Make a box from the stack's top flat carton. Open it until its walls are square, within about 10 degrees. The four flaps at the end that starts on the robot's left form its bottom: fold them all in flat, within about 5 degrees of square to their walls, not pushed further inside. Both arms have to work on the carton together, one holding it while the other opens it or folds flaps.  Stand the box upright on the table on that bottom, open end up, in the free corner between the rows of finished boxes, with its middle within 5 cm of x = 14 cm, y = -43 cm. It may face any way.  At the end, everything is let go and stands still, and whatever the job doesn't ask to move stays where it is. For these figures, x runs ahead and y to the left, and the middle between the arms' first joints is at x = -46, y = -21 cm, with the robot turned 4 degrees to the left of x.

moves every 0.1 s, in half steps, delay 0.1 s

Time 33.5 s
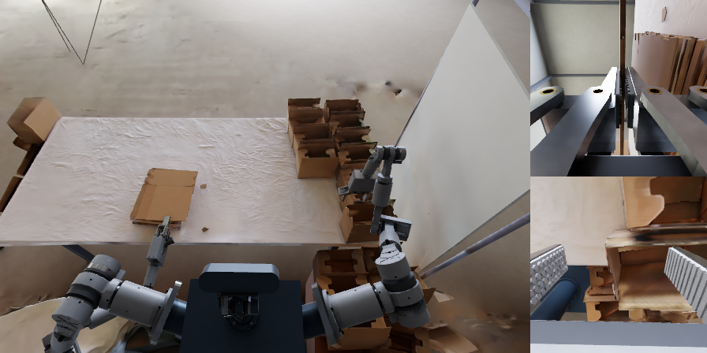C556 R595772405499600501600501497082e607748363 L391795399507504600501600496003e337759273

hold
hold
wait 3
L539476510498498501497
L575452520496494500497
L593440524495492496497
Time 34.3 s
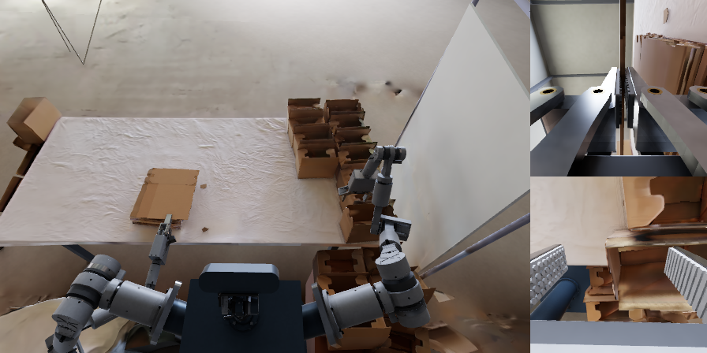C556 R595772405499600501600501497082e607748363 L400791401505505600498600495003e344763273

L591442524496492497497
L591440524496494497497e599548515
L591440524495494496497e597544532
L593438524495494496497
L597440523496494497497
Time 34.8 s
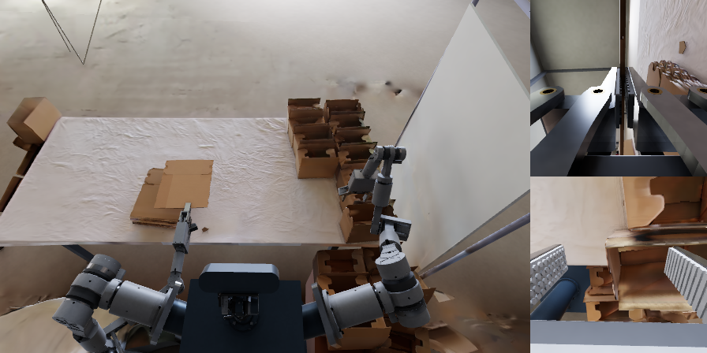C556 R595772405499600501600501497082e607748363 L420777406499510600499600490003e367774275

L595440523496492497497e601530574
L593440524496492497497e595524593
L573452519
L543472510498500496497
L531484504495498498497e519504551
